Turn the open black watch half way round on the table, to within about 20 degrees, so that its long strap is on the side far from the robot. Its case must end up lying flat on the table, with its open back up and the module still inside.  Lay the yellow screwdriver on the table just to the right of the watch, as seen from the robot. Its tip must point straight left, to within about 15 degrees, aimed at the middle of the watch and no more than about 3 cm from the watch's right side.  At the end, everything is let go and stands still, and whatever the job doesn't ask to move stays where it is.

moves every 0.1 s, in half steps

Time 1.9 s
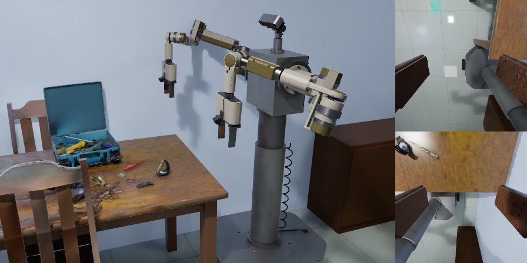C520 R463634764498600499464501593084 L528634592498600501465498593084

R495504492
R484520462500492500500 L502504505
R466540428503484499500 L502506505
R457564395503480499500 L501504503
R459588366503476499500
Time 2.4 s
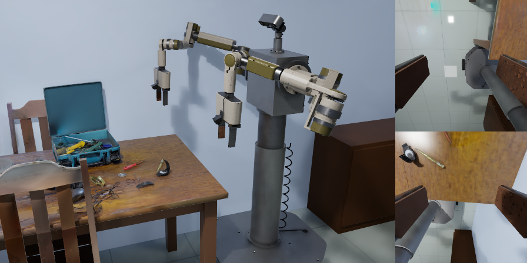C520 R452643748497600499455499589084 L528634592498600501465498593084

R468610346503472497500
R487626331503468497500
R509638327501468496500
R535638334501468496500
R553630349501470496500
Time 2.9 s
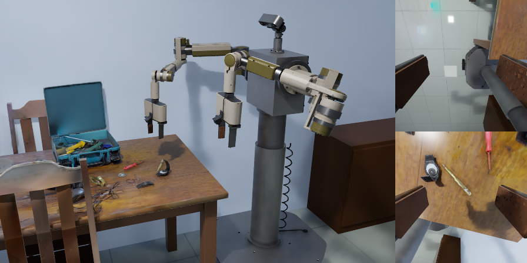C520 R448672711498600501435498576084 L528634592498600501465498593084

R560610371499474496500
R557582401499480497500
R543550441499488497500
R524520475499494497500
R512504491
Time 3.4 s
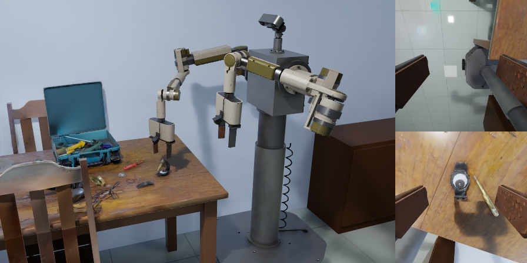C520 R458690690500600500425500566084 L528634592498600501465498593084

R510500495
R510500495
R508500496
R505500498
R503500499
R503500499
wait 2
R498544495
R498626493500504500500
R507646498
R512580502
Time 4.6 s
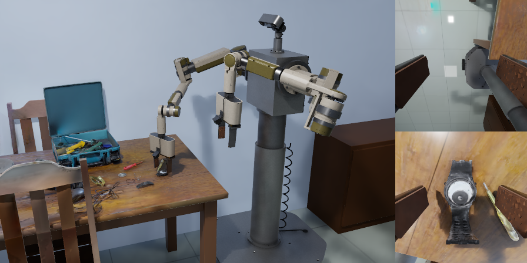C520 R458711689500600500426500567084 L528634592498600501465498593084

R506518500
hold
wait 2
R499504497500502500495
R499508497500502500495
R500508500500500500490
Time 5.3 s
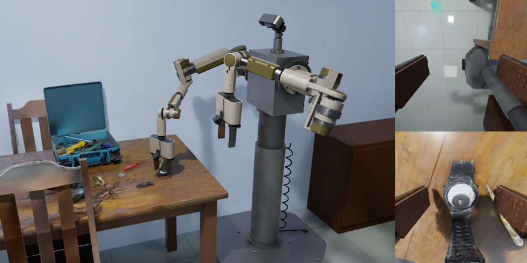C520 R458712689500600500426500567080 L528634592498600501465498593084

R500508500500500500490
R500508500500500500490
R502506501500500500490
R502504501500500500490
R501500498500500500490
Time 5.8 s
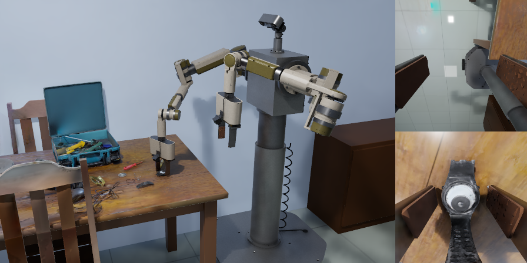C520 R458714689500600500426500567059 L528634592498600501465498593084

R500500500500500500490
R500500500500500500490
R500500500500500500490
R500500500500500500490
R500500500500500500490
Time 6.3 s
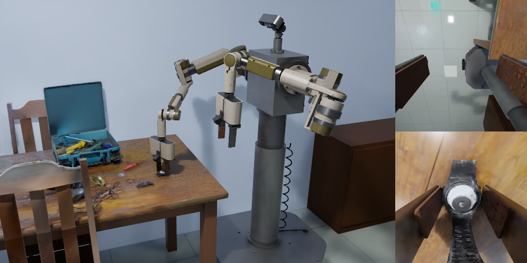C520 R458714689500600500426500567047 L528634592498600501465498593084

R500500500500500500495
R500500500500500500495
R500486500500500500495
R500472500500500500505
R498480499
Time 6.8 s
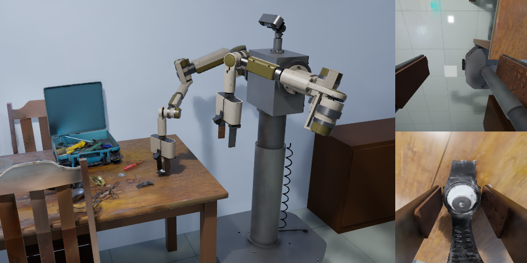C520 R459711688500600500426500567047 L528634592498600501465498593084

R498494499
hold
hold
R500500500500522500500
R500500500500542500500
R500500500500566500500
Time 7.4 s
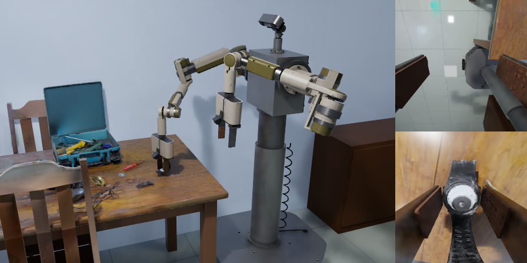C520 R458711688500600500444500583047 L528634592498600501465498593084

R500500500500588500500
R500500500500592500500
R500500500500594500500
R500500500500596500500
R500500500500596500500
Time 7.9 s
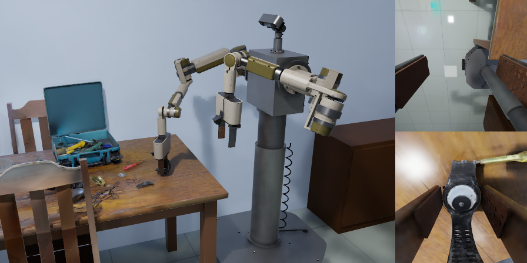C520 R458711688499600500532500595047 L528634592498600501465498593084

R500500500500596500500
R500500500500596500500
R500500500500594500500
R500500500500594500500
R500500500500596500500
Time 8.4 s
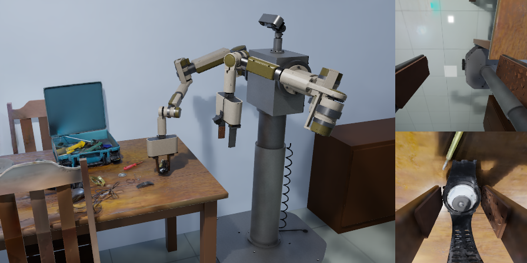C520 R458711689499600500595501530047 L528634592498600501465498593084

R500500500500596500500
R500500500500596500500
R500500500500596500500
R500500500500592500500
R500500500500590500500
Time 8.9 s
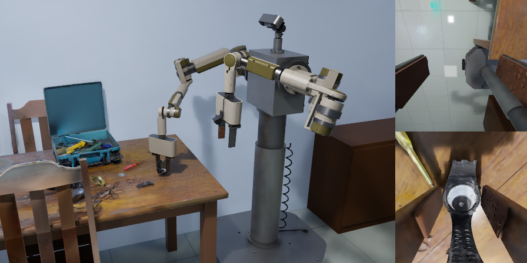C520 R459711689500600501582501442047 L528634592498600501465498593084

R500500500500570500500
R500500500500552500500
R508502501500528500500
R516504502
R515510501
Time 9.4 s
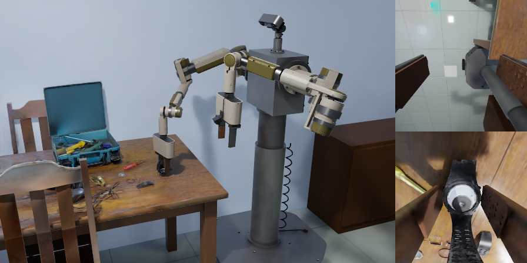C520 R460711689500600501559501419047 L528634592498600501465498593084

R508518501
R506516500
R506512500
R502506501500500500517
R502502501500500500517
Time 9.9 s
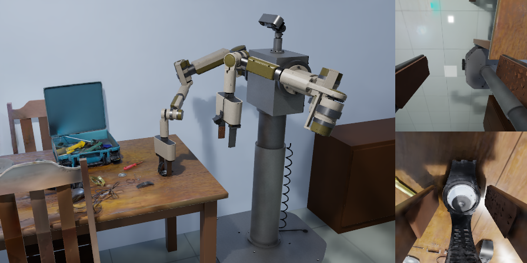C520 R461714689500600501559501419057 L528634592498600501465498593084

R500500500500500500506
hold
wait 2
R504476501
R505452504
R507432528500482500500
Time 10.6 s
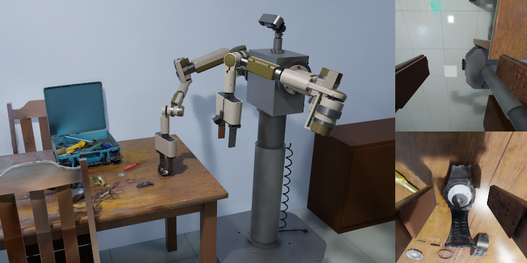C520 R463708690500600501561501421064 L528634592498600501465498593084

R513422553499466502500
R496428571499464502500
R483436581500462500500
R484464550500480500500
R493490514
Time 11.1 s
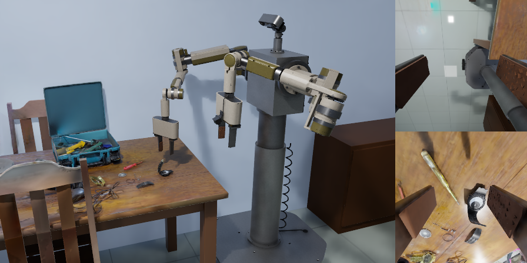C520 R461693705499600501580501440064 L528634592498600501465498593084

hold
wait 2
R499504502500498500500
R494514506500488500500
R486528514500476500500
R482542521500468500500
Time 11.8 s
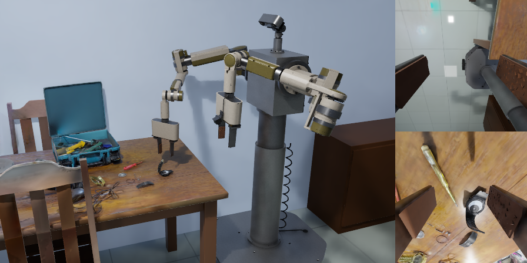C520 R460697706499600501587501451064 L528634592498600501465498593084

R478550526500464500500
R478554530500462500500
R480554531501462498500
R483548530501466498500
R487538525500474500500
